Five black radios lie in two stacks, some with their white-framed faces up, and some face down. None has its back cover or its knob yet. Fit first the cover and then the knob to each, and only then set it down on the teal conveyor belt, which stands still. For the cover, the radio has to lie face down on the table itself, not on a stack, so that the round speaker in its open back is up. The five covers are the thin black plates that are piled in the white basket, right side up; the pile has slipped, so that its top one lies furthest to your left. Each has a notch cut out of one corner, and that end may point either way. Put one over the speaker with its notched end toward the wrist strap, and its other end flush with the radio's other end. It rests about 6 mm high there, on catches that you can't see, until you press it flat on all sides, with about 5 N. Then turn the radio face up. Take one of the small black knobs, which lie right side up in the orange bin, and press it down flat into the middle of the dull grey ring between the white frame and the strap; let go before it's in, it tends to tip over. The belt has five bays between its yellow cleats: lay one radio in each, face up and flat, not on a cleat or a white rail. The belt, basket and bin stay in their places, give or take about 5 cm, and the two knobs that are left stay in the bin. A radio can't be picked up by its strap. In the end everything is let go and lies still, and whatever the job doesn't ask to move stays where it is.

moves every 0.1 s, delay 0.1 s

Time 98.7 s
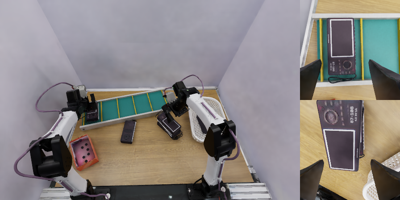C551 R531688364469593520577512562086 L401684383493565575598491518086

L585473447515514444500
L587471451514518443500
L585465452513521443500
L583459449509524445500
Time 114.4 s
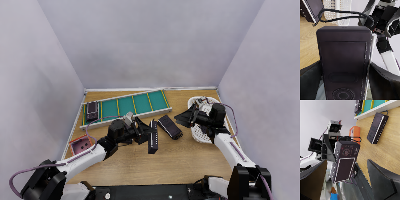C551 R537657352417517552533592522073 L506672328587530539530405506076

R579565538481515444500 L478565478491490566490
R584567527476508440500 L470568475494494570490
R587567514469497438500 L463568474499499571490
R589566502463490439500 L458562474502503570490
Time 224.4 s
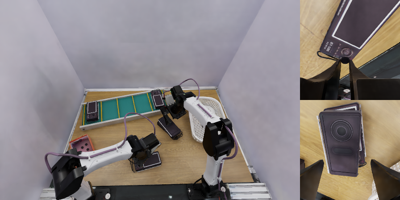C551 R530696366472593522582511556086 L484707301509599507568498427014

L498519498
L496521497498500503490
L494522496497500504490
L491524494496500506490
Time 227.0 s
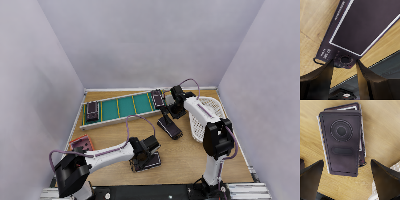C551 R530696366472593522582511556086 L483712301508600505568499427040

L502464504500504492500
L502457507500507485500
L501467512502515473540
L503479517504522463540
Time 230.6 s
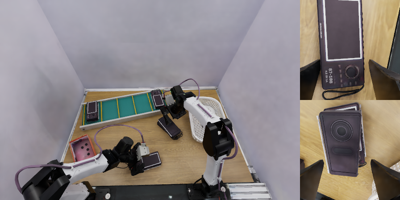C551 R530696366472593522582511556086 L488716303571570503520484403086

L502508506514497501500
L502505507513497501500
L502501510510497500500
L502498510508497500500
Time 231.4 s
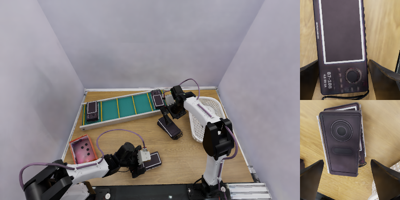C551 R530696366472593522582511556086 L488719303570571512521496402086

L500497507503498500475
L500498505502499500475
L501498503501500499482
L501498503501500499486
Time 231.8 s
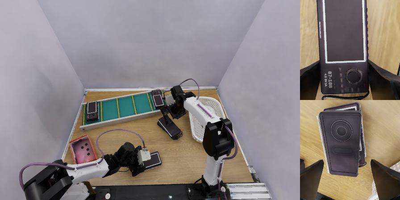C551 R530696366472593522582511556086 L488719304569571514522498402076

L501498502501500499486
L502498502501500499486
L502498501
L501498501
L501480502
L501463502
L502437501
L506413503
L508406504501501497490
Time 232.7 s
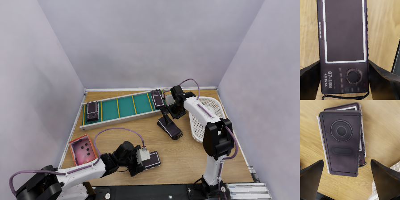C551 R530696366472593522582511556086 L487712304568572514522499403076

L503415500
L497443494497501502490
L493464490495501504490
L493480490495501503490
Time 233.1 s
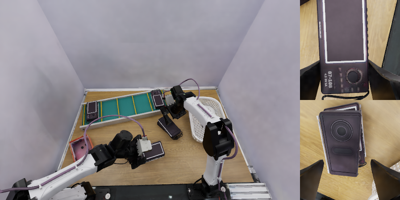C551 R530696366472593522582511556086 L490687307571568517522502402076

L496483493497500501490
L500482496
L504480498501501496490
L505478501501500495490
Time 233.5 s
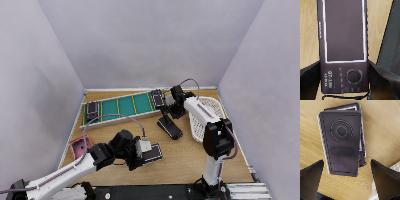C551 R530696366472593522582511556086 L487688305566574514522498403076

L506477502502500494490
L506478501502501494490
L505485499501501495490
L495493514499493497490
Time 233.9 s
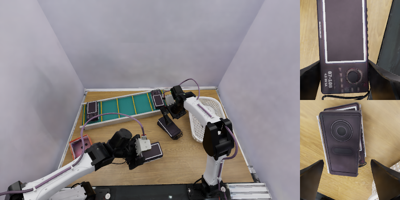C551 R530696366472593522582511556086 L488683305568571516522500403076

L485500528498486499490
L471501552498474500490
L462501568498466500490
L457501576499461500490
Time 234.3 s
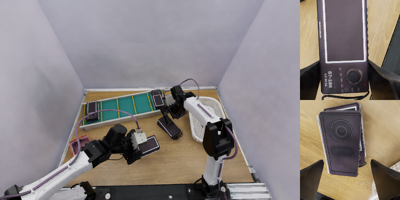C551 R530696366472593522582511556086 L483682314567570525536499407076

L455503580499459500490
L454503580500459500490
L453500582501458500490
L450498583503458500490
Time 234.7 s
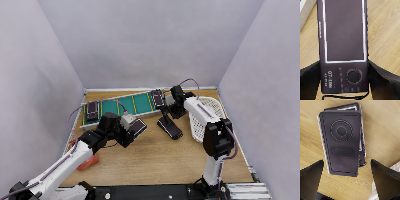C551 R530696366472593522582511556086 L468683335551572547569498428076

L447497583504457500490
L443498581504457500490
L441498579504456500490
L438498577504455500490
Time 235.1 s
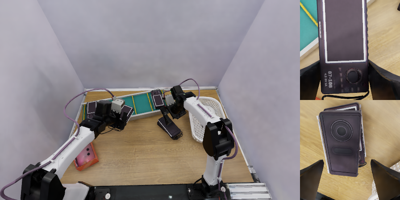C551 R530696366472593522582511556086 L453682358528573562592499460076

L435498575504455500490
L438506568504458501490
L440514561503460501490
L455533540502470502490
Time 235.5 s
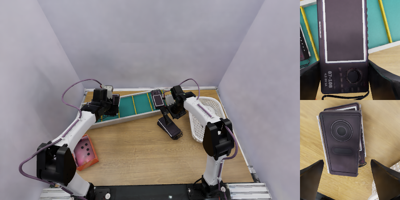C551 R530696366472593522582511556086 L437682379503572569600499497076

L469546525502478502490
L481545512502486502490
L487541507503490502490
L489530505503492502490
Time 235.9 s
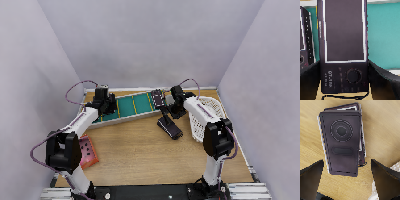C551 R530696366472593522582511556086 L430692387491573568599499514076

L490519504503493502490
L490512503503494502490
L490510503502494503490
L490512501501494503490
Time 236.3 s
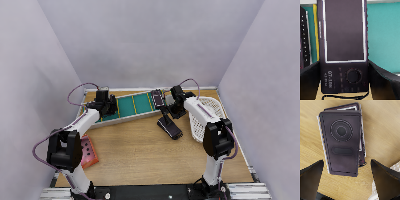C551 R530696366472593522582511556086 L430695388491571569599498515076

L489513499500494503490
L491513499500495503490
L493511498499496502490
L495507499
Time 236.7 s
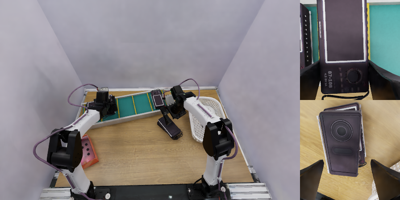C551 R530696366472593522582511556086 L428697388487571570598500519076

L498501500
L499498501
L500498501
hold
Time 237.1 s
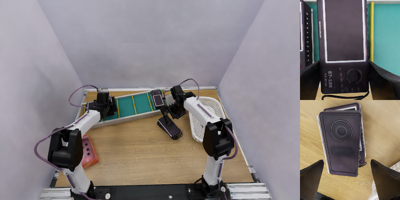C551 R530696366472593522582511556086 L427699388485571569598501521076

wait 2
L501508501
L501518503500502499490
L501524504
L501529503
L502526502499503499490
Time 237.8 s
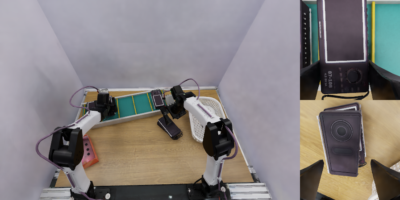C551 R530696366472593523582511556086 L427702388485570569598500521076

L504519502500503499490
L504509503501503499490
L504504503501503499490
L504501502501503499490
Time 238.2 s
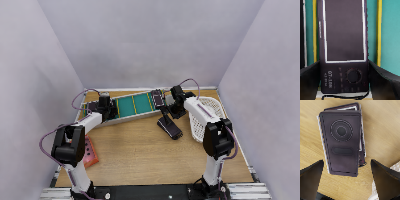C551 R530696366472593523582511556086 L426708388485571569598501521076

L504502501500503499490
L504503500500503499490
L504504499499503500490
L503506499
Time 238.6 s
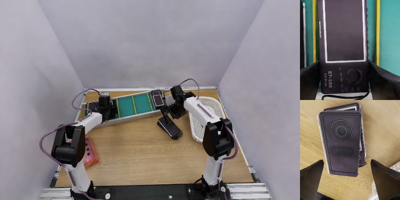C551 R530696366472593523582511556086 L427708389485570570598500521076

L503507499
L502507499499502500514
L501505499500502500511
L501503499500502500510
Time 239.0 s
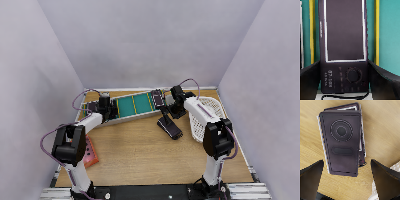C551 R530696366472593523582511556086 L427708390486570570598499520081

L501507494497502501500
L500512490494501501500
L500513488493501502500
L500514488493501502500
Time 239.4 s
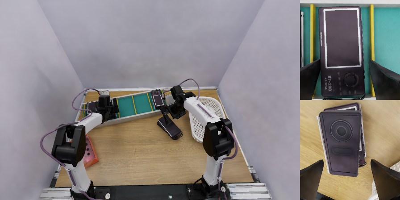C551 R530696366472593523582511556086 L427706392487566574598497520086

L500500488493501501500
L500484490494501501500
L500466494496501500500
L501447500
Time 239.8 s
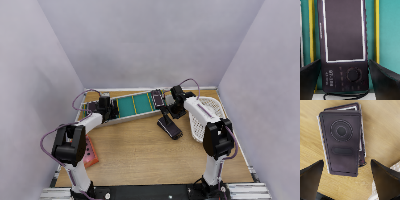C551 R530696366472593523582511556086 L427710388486572568598500519086

L504426499500505502500
L506417493497510504500
L512442472486523510500
L518472453475535515500
